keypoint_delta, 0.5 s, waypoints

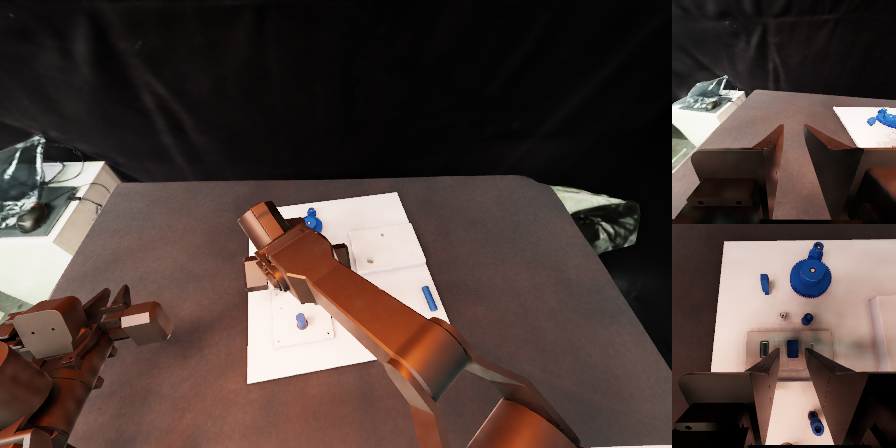R -71 516 267, -8 87 48, 99 0 17, 29. L -341 418 168, -20 31 93, 98 0 21, 23. Camera 556, 1 81 59, 100 -1 0

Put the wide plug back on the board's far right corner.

R499507504505500501496500500 L500501500504499501495499499
